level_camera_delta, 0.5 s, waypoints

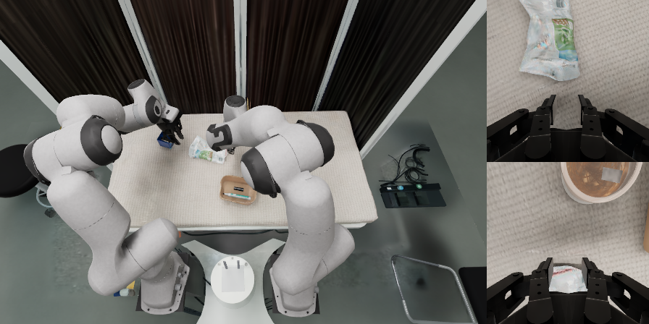R -38 1048 655, -5 100 2, -23 1 -97, 36. L -292 1031 691, 30 95 -11, -36 1 -93, 27. Camera 1130, 1 87 48, 100 -1 0

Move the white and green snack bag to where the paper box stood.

R499500505499501502499 L501511503498503499501
